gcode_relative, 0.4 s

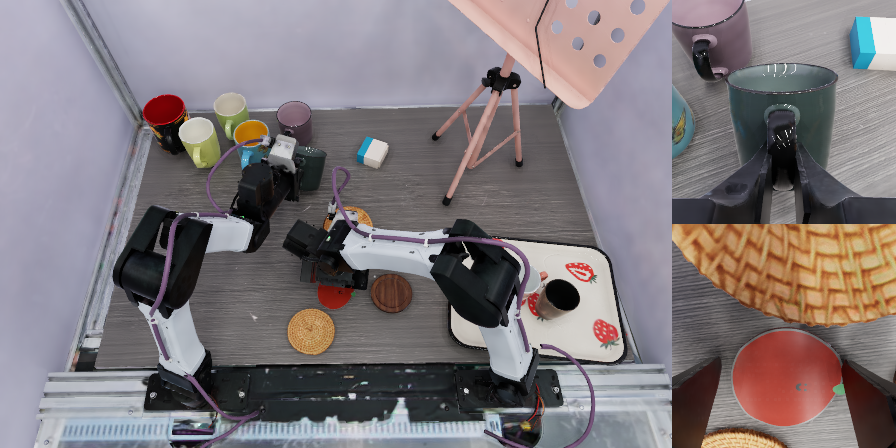R 232 32 18, 41 -3 -91, -14 -99 -3, 86. L 464 117 102, 90 -37 -23, -38 -93 1, 14. Camera -172 10 951, 50 2 -86, -1 -100 -2

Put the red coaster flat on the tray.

T1 G91 G1 X0.0 Y0.0 Z-0.4 A0.0 B0.0 C0.0 S86.8
T2 G91 G1 X-8.0 Y3.3 Z-9.9 A0.0 B-0.3 C0.0 S0.0
